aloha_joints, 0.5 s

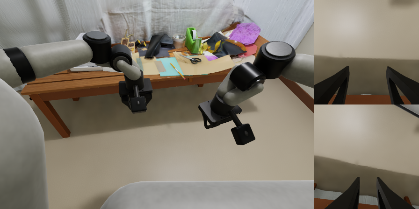R joints -42 64 -45 -133 -40 -60 -76, 364 -112 129, 11 5 -99, -39 92 1, 22. L joints -58 54 -58 -108 -25 -36 -80, 449 126 129, 0 0 -100, -19 98 0, 50. Torso joints 240. Base. Camera 65 59 527, 70 0 -72, -1 -100 0
[-1.020, 0.934, -1.009, -1.881, -0.434, -0.635, -1.403, 0.55, -0.734, 1.121, -0.780, -2.324, -0.689, -1.051, -1.328, 0.25, 0.240, 0.000, 0.000, 0.000]

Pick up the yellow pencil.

[-1.020, 0.934, -1.009, -1.881, -0.434, -0.636, -1.403, 0.55, -0.734, 1.121, -0.780, -2.324, -0.689, -1.051, -1.329, 0.25, 0.240, 0.025, 0.003, 0.000]
